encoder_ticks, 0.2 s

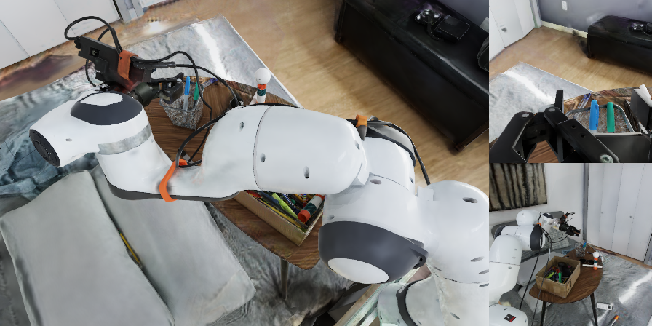R joints 25 39 7 -66 -73 91 -68, 757 137 203, 39 -83 -40, -91 -41 -3, 71. Camera 239 341 764, 35 -29 -89, -65 -76 0
2328,2496,2127,1301,1223,3086,1278,71

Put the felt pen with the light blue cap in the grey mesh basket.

2334,2497,2130,1325,1237,3057,1246,88
